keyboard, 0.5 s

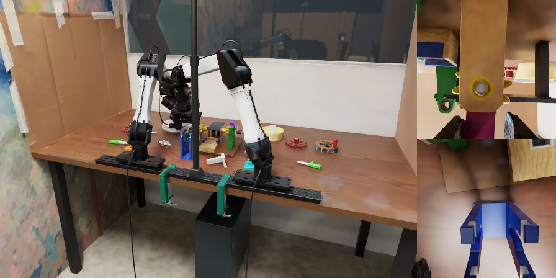R -91 432 1258, 8 97 25, 92 2 -39, 79. L -60 474 1456, 81 52 -26, 29 3 96, 30. Camera 575, 0 36 93, 100 0 0

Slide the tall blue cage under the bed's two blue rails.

R> d6 w4 e1 L> a64 r32 w9 i3 q4 j3
